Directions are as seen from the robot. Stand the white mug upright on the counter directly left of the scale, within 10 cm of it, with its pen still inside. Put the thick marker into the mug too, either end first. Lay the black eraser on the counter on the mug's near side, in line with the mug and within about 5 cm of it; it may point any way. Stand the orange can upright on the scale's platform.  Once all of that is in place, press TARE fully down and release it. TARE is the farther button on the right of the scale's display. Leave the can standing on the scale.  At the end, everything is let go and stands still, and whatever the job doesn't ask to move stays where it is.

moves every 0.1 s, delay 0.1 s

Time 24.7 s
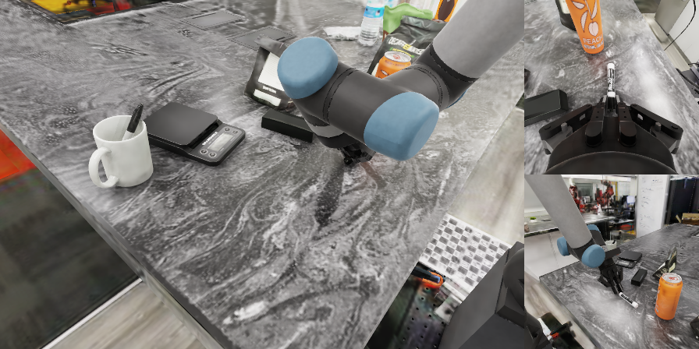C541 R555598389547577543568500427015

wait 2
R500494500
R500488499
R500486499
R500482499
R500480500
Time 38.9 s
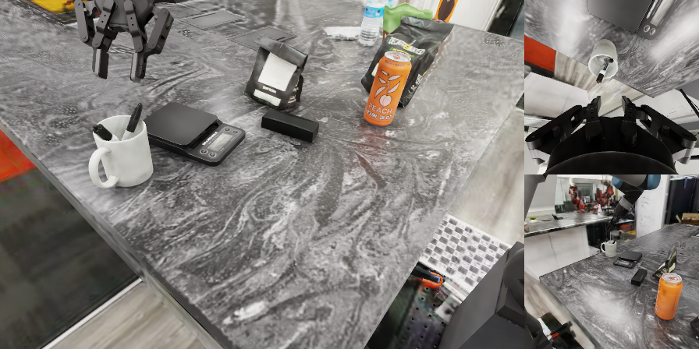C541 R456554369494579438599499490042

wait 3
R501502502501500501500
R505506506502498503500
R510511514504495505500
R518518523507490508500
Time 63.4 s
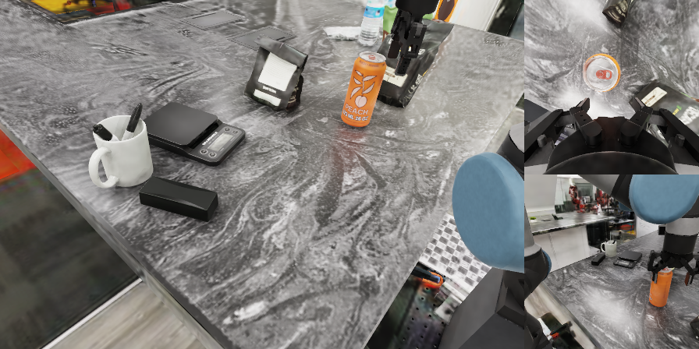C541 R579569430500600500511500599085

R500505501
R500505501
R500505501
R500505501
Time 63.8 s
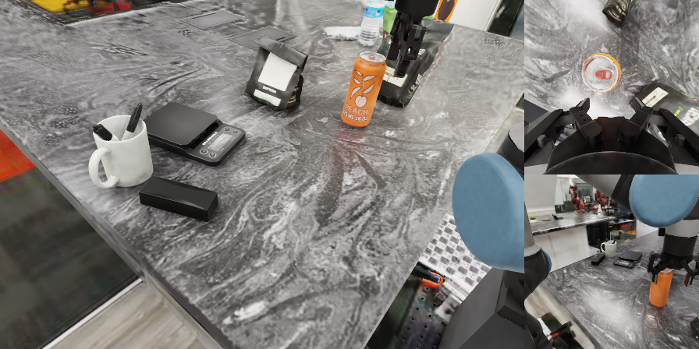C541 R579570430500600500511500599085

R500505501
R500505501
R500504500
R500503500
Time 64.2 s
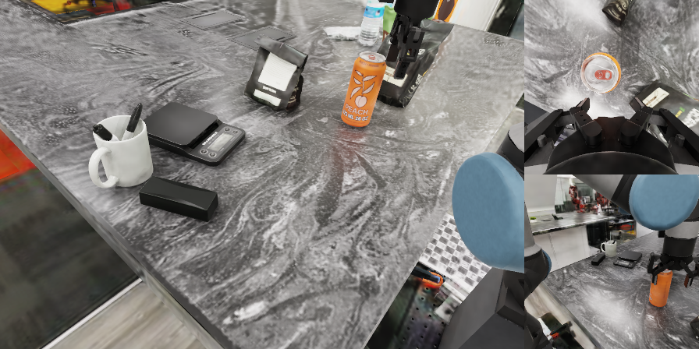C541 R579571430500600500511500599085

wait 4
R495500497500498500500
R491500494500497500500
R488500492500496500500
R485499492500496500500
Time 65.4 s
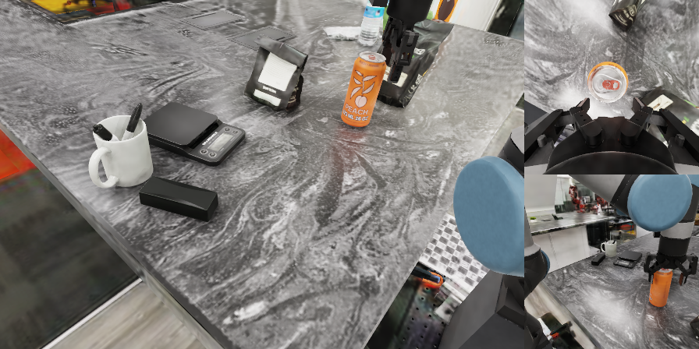C541 R575572428500600500507500600085

R486498498
R487498499
R488498500
R489498501
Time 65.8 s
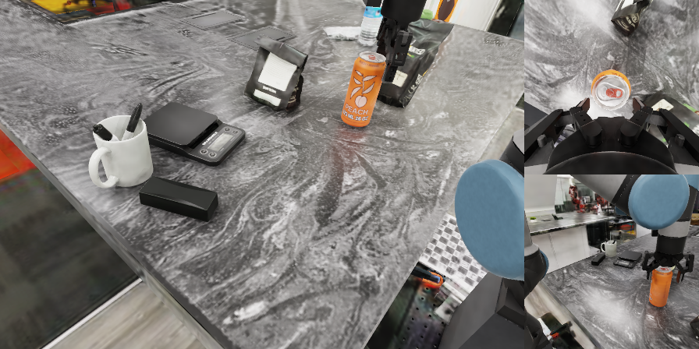C541 R572572427500600500506500600085

R490498501
R492498501
R492498501
R493498501
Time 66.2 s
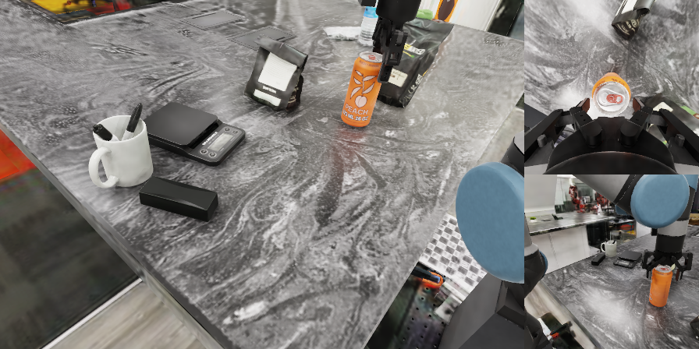C541 R569572427500600500506500600085

R493498501
R494498501
R494498501
R494498501
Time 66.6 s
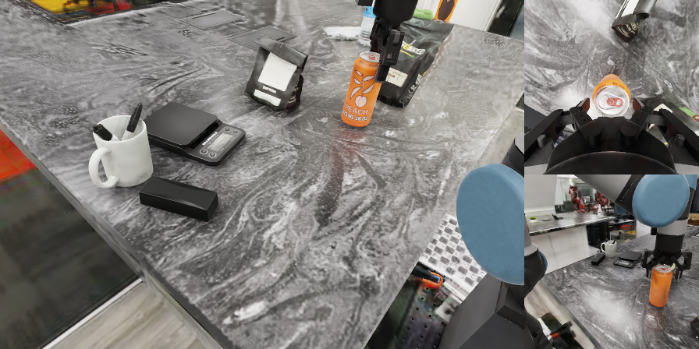C541 R568572427500600500506500600085

R494498501
R495498501
R495498501
R495498501
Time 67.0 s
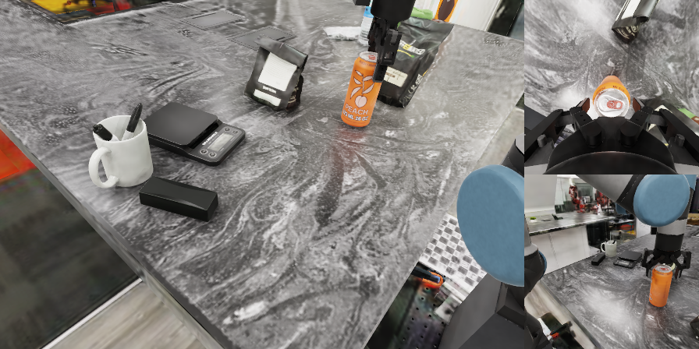C541 R567572427500600500506500600085

R495498501
R495498501
R495498501
R495498501
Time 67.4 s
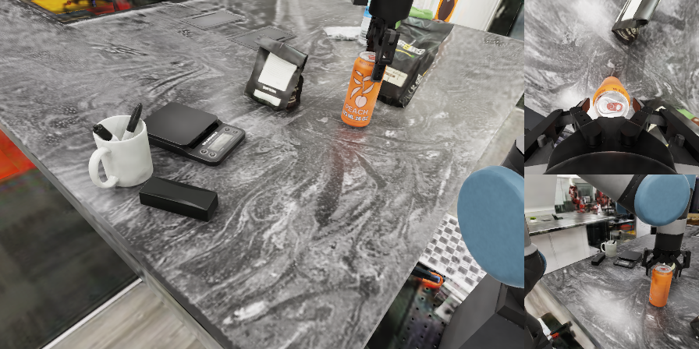C541 R566572427500600500506500600085

R496498501
R496498501
R497498501
R498498501
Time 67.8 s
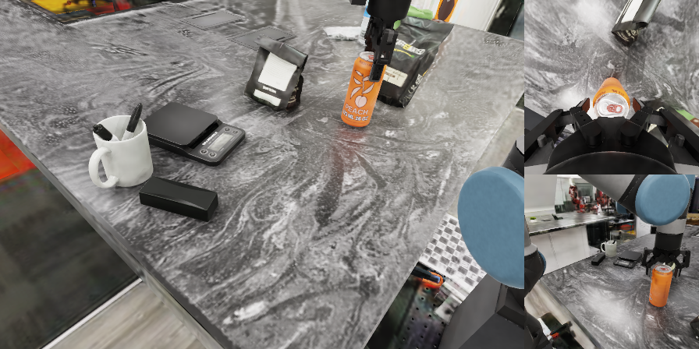C541 R565572427500600500506500600085

R499498501
R499499500
hold
R499499500500499500460
R499499500500499500460
R500499500500499500460
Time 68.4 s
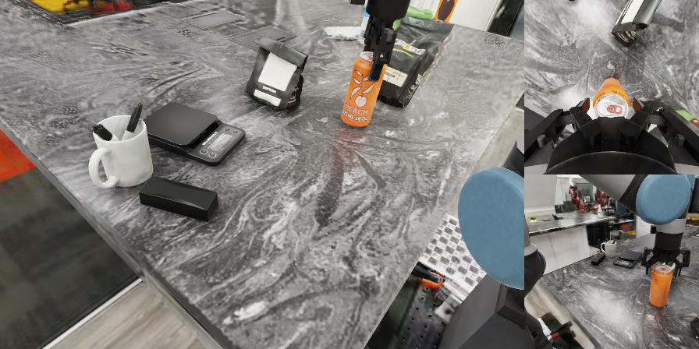C541 R565572427500600500506500600084

hold
R500500500500500500460
R500499500500500500460
R500499500500500500460
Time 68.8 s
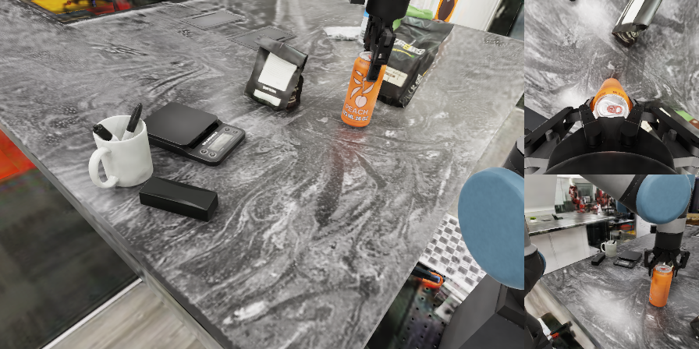C541 R565572427500600500506500600063

R500499500500500500460
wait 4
R500493500
R500487500
R500486500
R499483497
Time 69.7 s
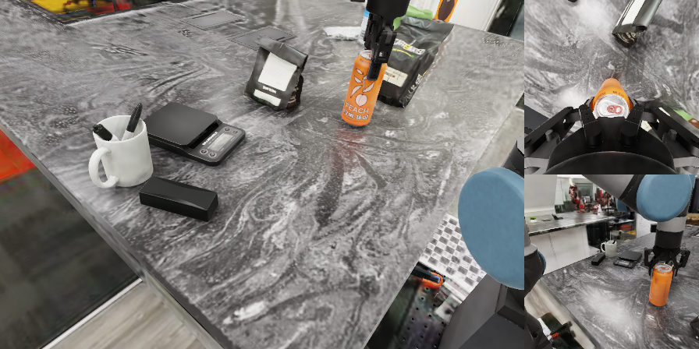C541 R565570427500600500506500600063

R497482495
R497484494
R496484491
R494484489
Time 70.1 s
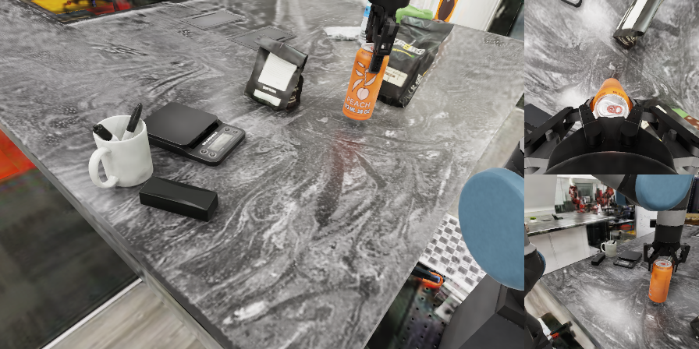C541 R564566426500600500506500600063

R495487489
R494487488
R493486486
R494488488
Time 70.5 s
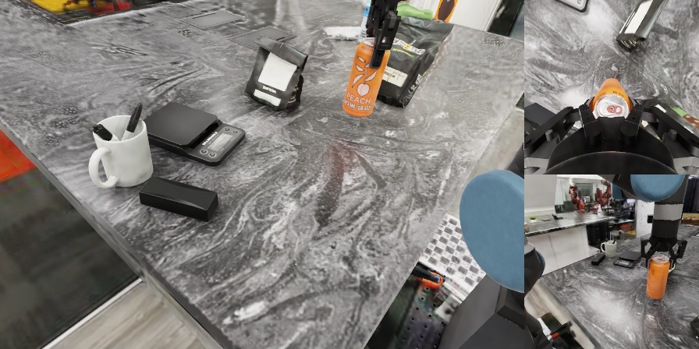C541 R563563424500600500506500600063

R493487487
R493487486
R494489487
R494488486
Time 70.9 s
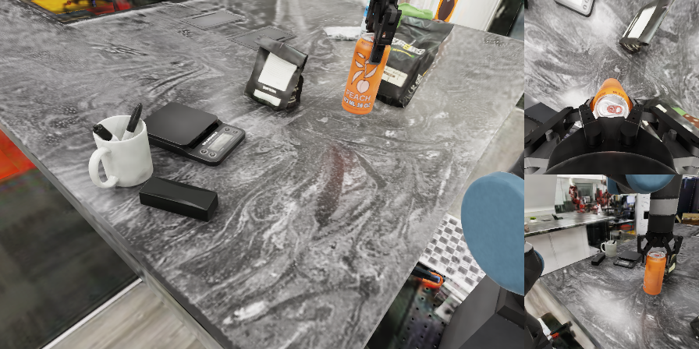C541 R561560421500600500506500600063

R493487486
R494489487
R493488486
R493487486
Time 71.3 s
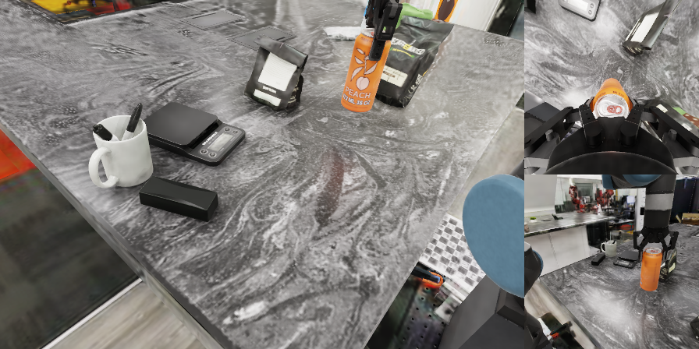C541 R560557418500600500506500600063

R494488488
R493487487
R493486486
R494488488
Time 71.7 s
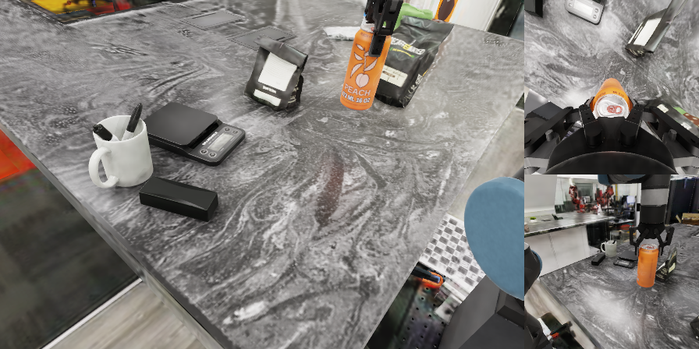C541 R558554414500600500506500600063

R493487487
R493487486
R494488488
R496491491
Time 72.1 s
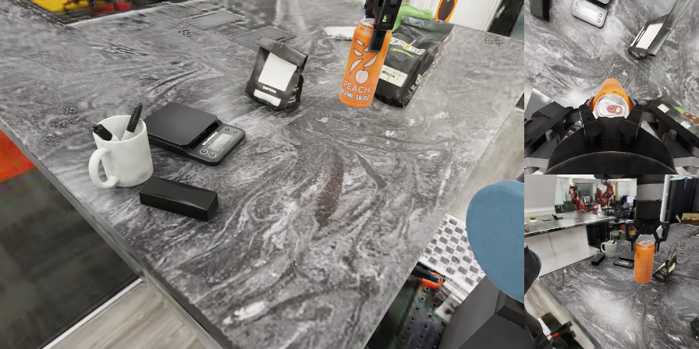C541 R556551411500600500506500600063

R497495494
R498497497
R499499498
hold
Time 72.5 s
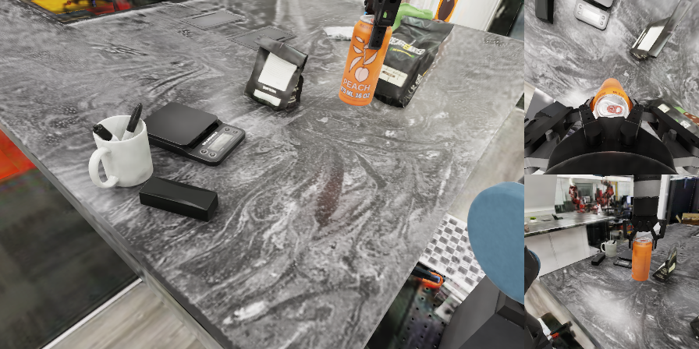C541 R555549410500600500506500600063

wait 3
R494500502
R478498508500502500490
R453498516500503500490
R422498522500505500490
R389502524500507500490
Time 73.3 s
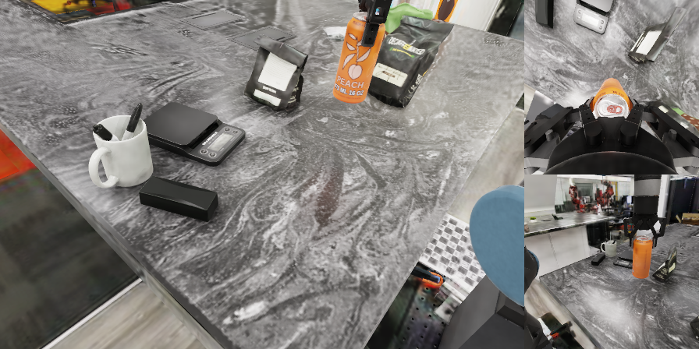C541 R551548411500600500507500600063

R360508520500509500490
R383509513500507500490
R368517502500508500490
R357525489500508500490
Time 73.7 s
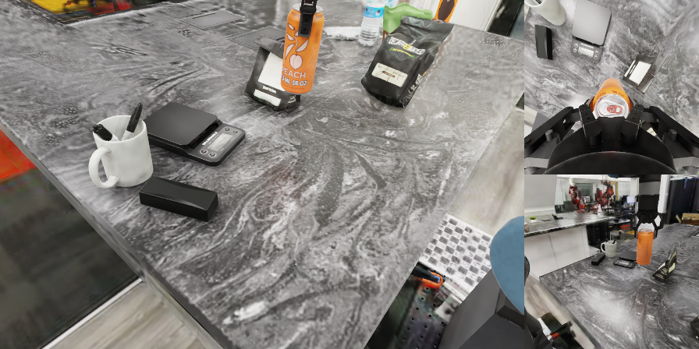C541 R523549417500600500513500599063

R385522487500506500490
R376528476500506500490
R379532467499506500490
R406527472499505500490
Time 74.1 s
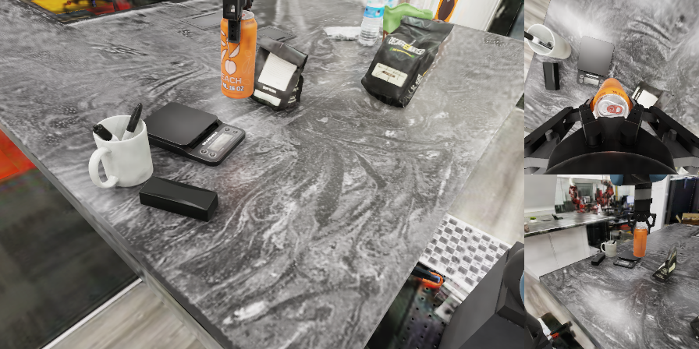C541 R493553415500600501519500598063

R413527469499505499490
R434523473500504499490
R454517480
R472512487
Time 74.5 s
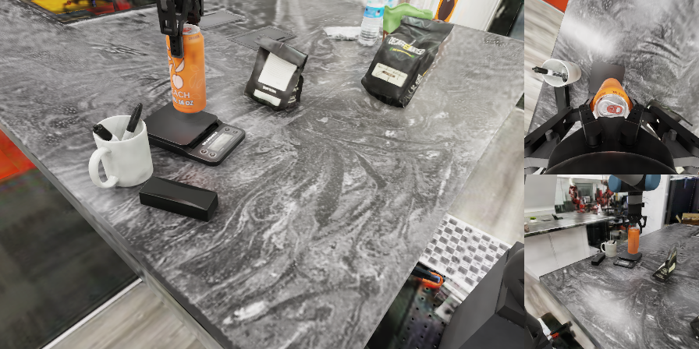C541 R471559408500600500523500597063

R485508493
R493506497
R497505499
R498504500
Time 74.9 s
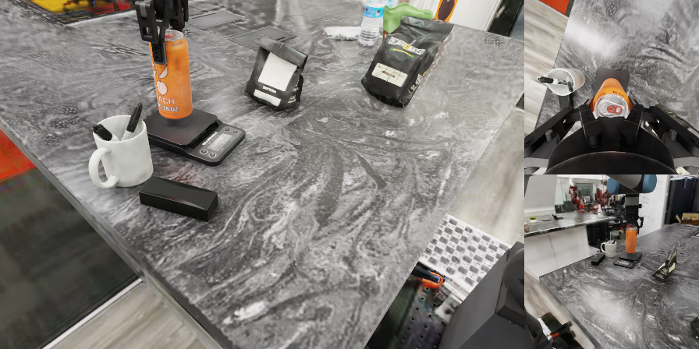C541 R466561406500600500524500597063

R499504501
R500503501
hold
hold
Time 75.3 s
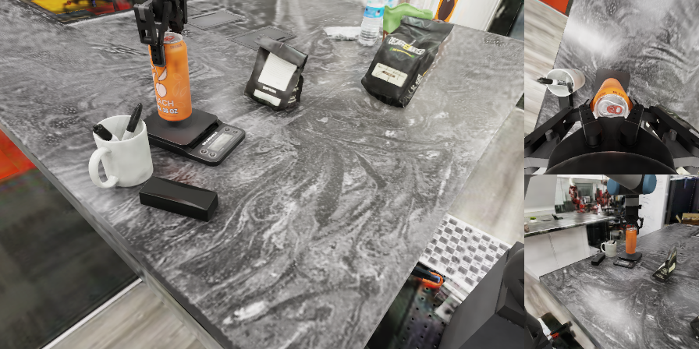C541 R465562406500600500524500597063

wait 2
R501500500
R501501500
R501502500
R501503500
R500504500
R500504500
R500505500
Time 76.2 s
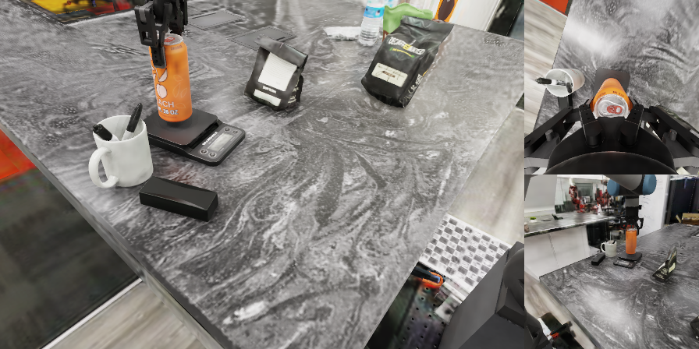C541 R465562406500600501524499597063

R500505500
R500505500
R500505500
R500505500
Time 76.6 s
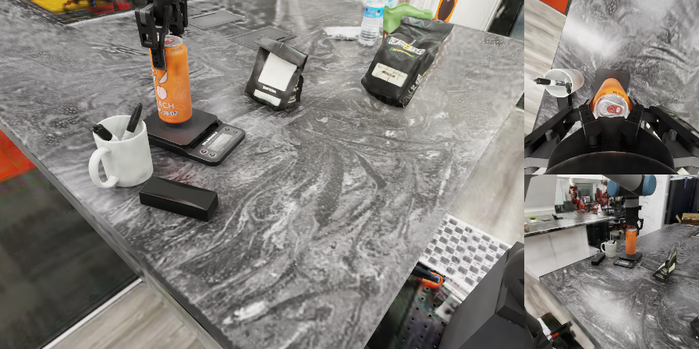C541 R465563406500600501524499597063

R500504500
R500503500
R500503500
R500502500
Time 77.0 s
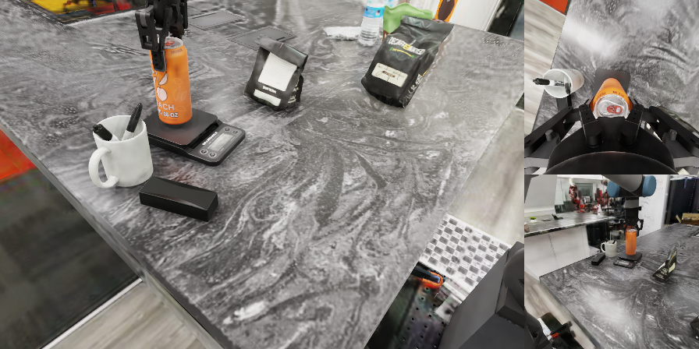C541 R465564406500600501524499597063

hold
hold
hold
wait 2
R500500500500500500522
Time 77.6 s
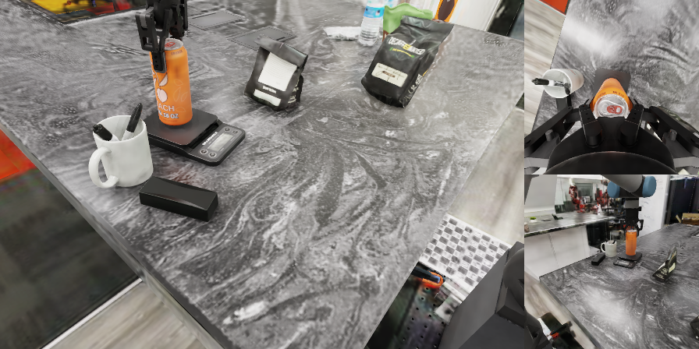C541 R465564406500600500524500597063

R500499500500500500522
R500499500500500500522
R500499500500500500522
R505495499500500500516
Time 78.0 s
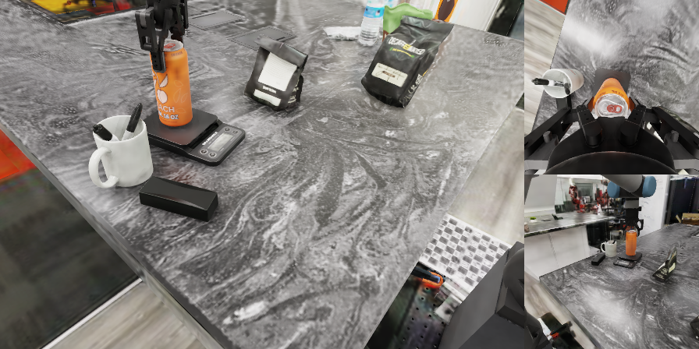C541 R465564406500600500524500597076

R509491498
R510490497
R513487497
R515484496
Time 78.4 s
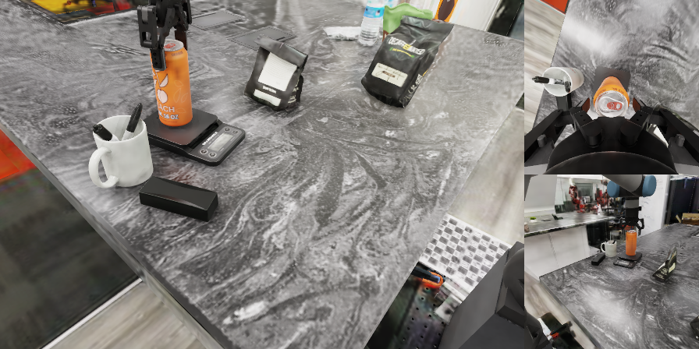C541 R467563406501600500524500597085

R513485497
R515484496
R515483496
R514484496
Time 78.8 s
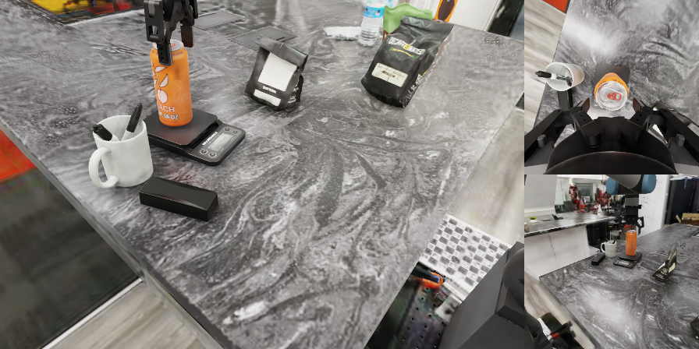C541 R470561405501600500524500597085

R515483496
R515482496
R514484497
R515483497
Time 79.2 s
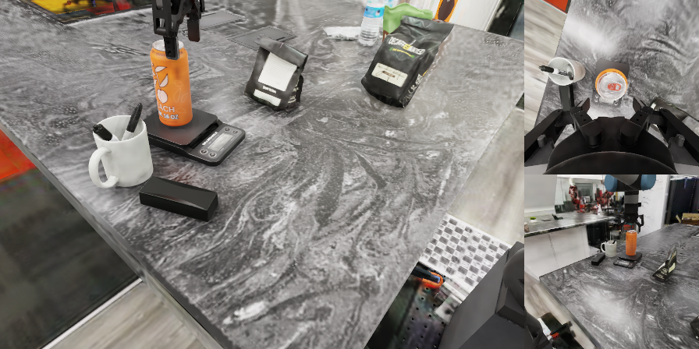C541 R473557404501600500524500597085

R516483496
R514484496
R510487497
R507491498
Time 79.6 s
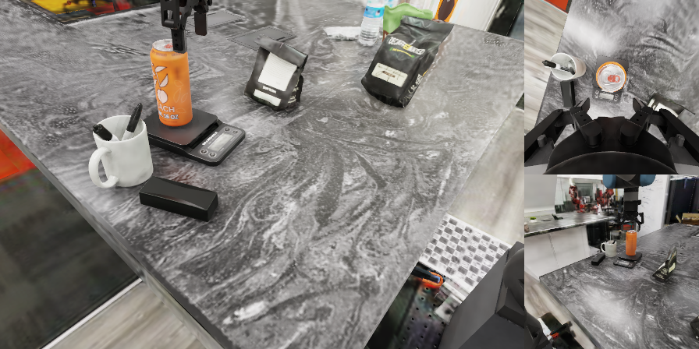C541 R477554403501600500524500597085

R504494499
R502495499
R501496499
R501496499
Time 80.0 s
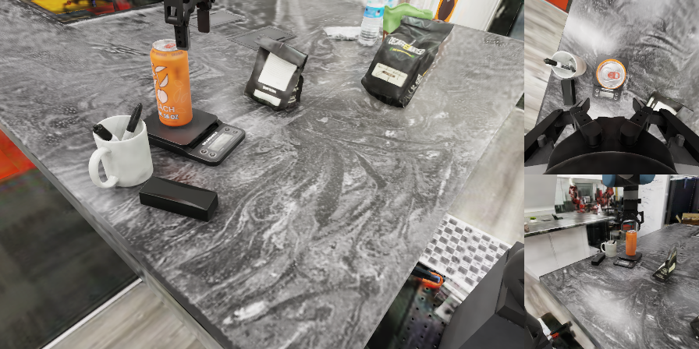C541 R478553403501600500524500597085

R501497499
R501498500
R500499500
hold
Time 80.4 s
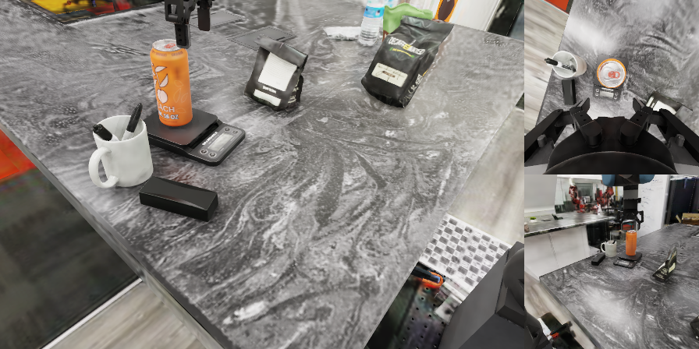C541 R478552403500600500524500597085

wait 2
R500506501499500502500
R503521505498502505500
R507541509496505510500
R513561512494508515500
R520575512492511519500
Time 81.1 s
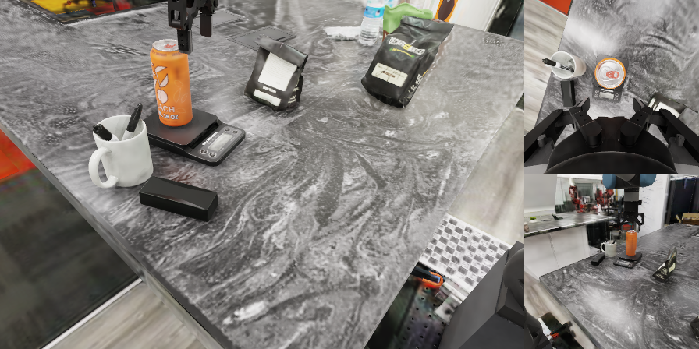C541 R479556404497600499525502597085

R525581509492512522500
R529578504492512523500
R528568500493510521500
R524552497495508517500
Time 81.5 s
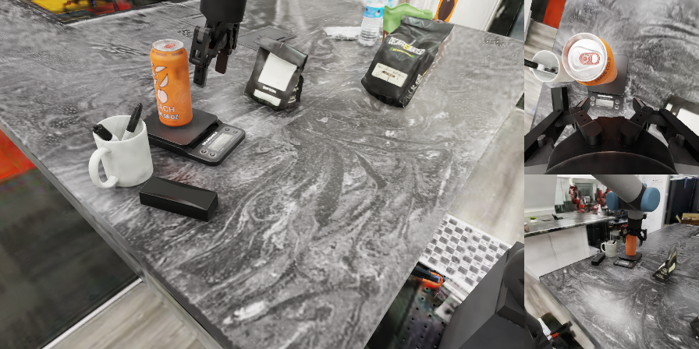C541 R483572406482598495532511594085

R517534496497505511500
R510521497498503507500
R505512498499502503500
R502508499
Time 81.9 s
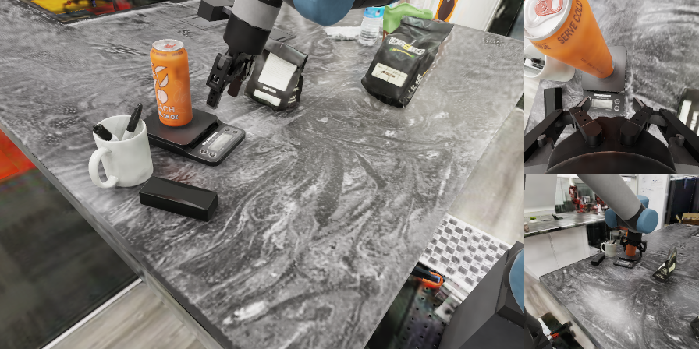C541 R489583405468594493536519591085

R501506499
R501505499
R500504499
R500502500
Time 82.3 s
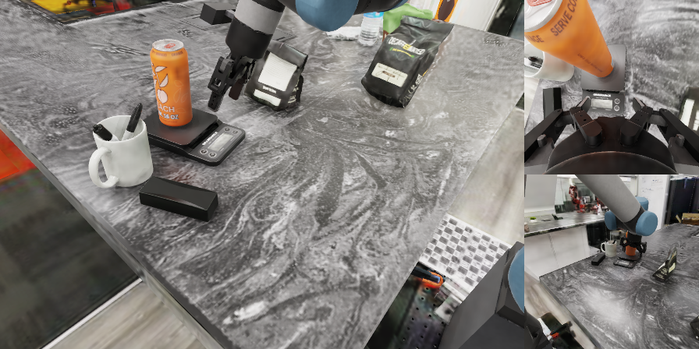C541 R489584405467594493536519591085

hold
hold
hold
hold
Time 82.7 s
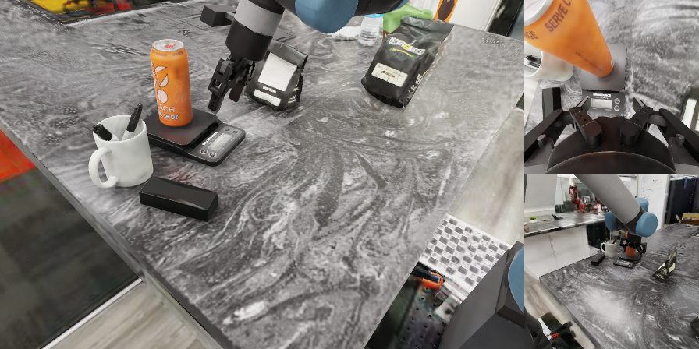C541 R489585405467594493537520591085

hold
R500503500500499501460
R500508500500499501460
R500511500500499501460
R500514500
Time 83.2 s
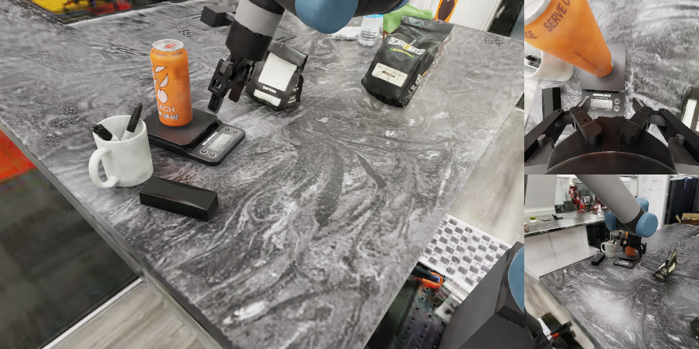C541 R489586405467594493536520591077

R500515499500499500460
R501515499500499500460
R501514499500499500460
R501511499500499500460
